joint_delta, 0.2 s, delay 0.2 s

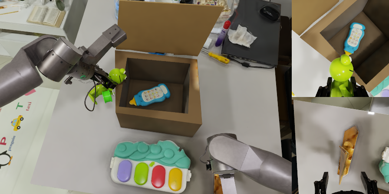R joints 135 45 -141 -126 -2 -34 74, 293 -260 136, 5 -30 -95, -16 94 -31, 70. L joints -120 44 112 -94 -124 64 13, 500 144 238, 30 -27 -92, -63 -78 2, 39. Camera 161 -24 927, 39 6 -92, 14 -99 0

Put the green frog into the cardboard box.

L512317460636620519321461
